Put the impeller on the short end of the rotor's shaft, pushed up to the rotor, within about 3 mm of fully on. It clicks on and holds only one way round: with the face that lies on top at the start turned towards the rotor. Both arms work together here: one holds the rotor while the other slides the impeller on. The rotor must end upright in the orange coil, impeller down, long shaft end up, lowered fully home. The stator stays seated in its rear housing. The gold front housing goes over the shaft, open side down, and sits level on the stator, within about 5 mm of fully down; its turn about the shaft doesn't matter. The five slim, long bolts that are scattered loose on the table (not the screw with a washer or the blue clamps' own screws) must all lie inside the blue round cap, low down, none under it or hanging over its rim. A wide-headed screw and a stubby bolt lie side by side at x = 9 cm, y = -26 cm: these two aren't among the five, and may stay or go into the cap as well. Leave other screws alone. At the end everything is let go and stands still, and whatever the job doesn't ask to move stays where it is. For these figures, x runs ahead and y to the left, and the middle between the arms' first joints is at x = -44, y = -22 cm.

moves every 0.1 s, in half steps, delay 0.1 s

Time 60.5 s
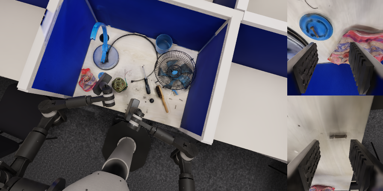C585 R475803254470594515460501408034e564741189 L424796298463585537438507422036e369739249

R607472496507560499500 L525488391508552501500
R619476499509568499500 L537494394507554503500
R622484498512570498500 L561498404505556504500
R623492496513570499500 L581504412502560505500
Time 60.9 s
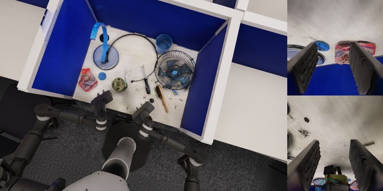C585 R498795255483593534422507438034e577747179 L430793276480582554413511452036e361745244

R621498495515570500500 L595510426500558506500e538510487
R623502494518570499500 L598518434494556509500e546508488
R621512493520570499500 L603526443490554509500
R620520493519568501500e495542427 L606528457490552509500
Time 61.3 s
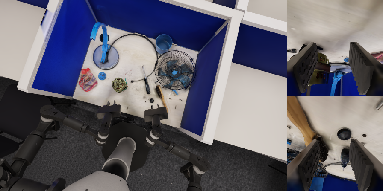C585 R525794255507586550401513490034e583754166 L450796261501582557400505494036e367746243

R619526494521568502500e488540428 L596524470493544508500
R613530492522568505500 L586520479493536506500
R594532493519556506500 L559512487495524502500e531494498
R579528498519548506500 L537504494497514501500e517500494
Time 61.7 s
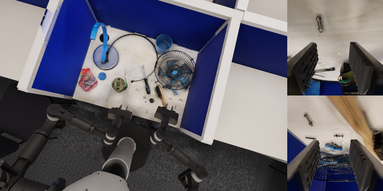C585 R549797255531578555409507542034e582761153 L469801255513586549403500526036e377743244

R553520498513534505500 L515504495497506501500
R534514497506520502500e483512482 L505500498
R514506497502508501500e487508488
R499506497
